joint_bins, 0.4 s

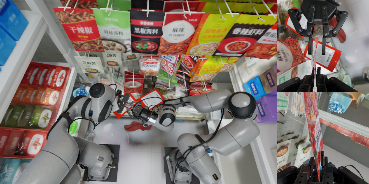R joints -57 58 68 -160 117 120 -47, 312 114 393, 35 90 25, -86 41 -30, 25. L joints -17 -51 -3 -170 -5 136 99, 327 161 411, 27 -13 -95, -87 40 -30, 6. Camera -37 23 1277, 45 1 -89, 4 -100 1

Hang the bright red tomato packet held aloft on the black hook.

127 129 129 128 128 130 128 1 128 128 128 128 128 127 128 0
